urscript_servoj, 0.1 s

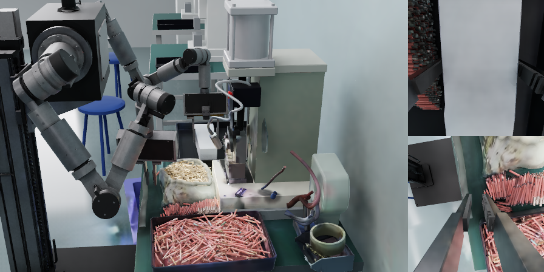R joints 123 -76 -104 -121 52 135 -33, 223 -213 127, 3 26 -97, 99 -15 -1, 15. L joints -114 -93 123 -99 -24 111 47, 416 192 72, 0 -25 -97, -100 0 0, 79. Camera 272 -1525 841, 7 91 -40, 100 -8 0
servoj([2.1553, -1.3335, -1.8225, -2.1172, 0.9014, 2.3594, -0.5750]) # right
rq_move(215) # right
servoj([-1.9934, -1.6267, 2.1552, -1.7279, -0.4229, 1.9378, 0.8119]) # left
rq_move(35) # left

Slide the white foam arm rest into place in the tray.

rq_move(216) # right
rq_move(66) # left
